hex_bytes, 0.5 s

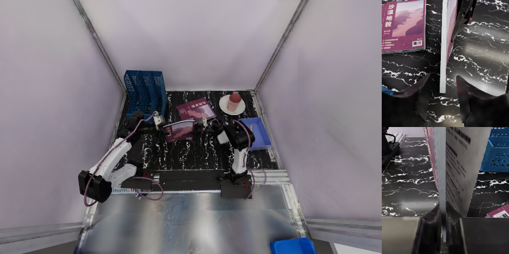R -2 866 460, -100 0 2, 2 -1 100, 4. L -138 769 425, 86 39 34, 35 4 -94, 39. Camera 975, 1 86 50, 100 -1 0

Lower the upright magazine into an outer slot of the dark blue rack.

8007FA7FD800800800FFF7F881A8417F67FD7FE8D5
